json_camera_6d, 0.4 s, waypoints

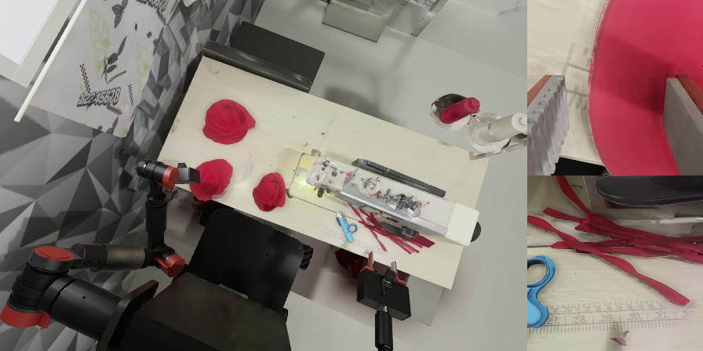R 385 278 876, 30 -63 72, 92 38 -4, 70. L -280 18 1025, 15 13 98, 99 -5 -14, 34. Camera 1044, 0 -13 -99
{"right": {"position": [0.385, 0.278, 0.876], "rotation": [0.248, -0.674, -0.696, 0.922, 0.385, -0.044], "gripper": 0.070}, "left": {"position": [-0.280, 0.018, 1.025], "rotation": [-0.028, -0.991, 0.132, 0.989, -0.047, -0.142], "gripper": 0.034}}

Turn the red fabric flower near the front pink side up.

{"right": {"position": [0.385, 0.278, 0.876], "rotation": [0.248, -0.674, -0.696, 0.922, 0.385, -0.044], "gripper": 0.070}, "left": {"position": [-0.280, 0.019, 1.031], "rotation": [-0.029, -0.991, 0.133, 0.989, -0.048, -0.141], "gripper": 0.033}}
